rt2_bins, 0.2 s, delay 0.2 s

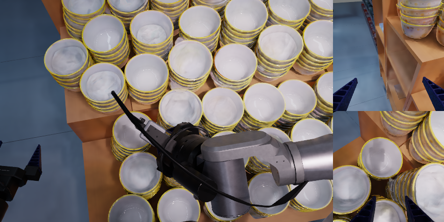R 362 -67 287, 55 33 -77, 72 -66 23, 45. L 432 308 236, 91 -28 -30, -29 -96 2, 103. Camera 131 -30 1023, 38 -7 -92, -19 -98 0

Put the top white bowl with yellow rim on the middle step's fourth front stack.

0 128 149 115 120 131 139 196 128 128 128 128 128 128 0
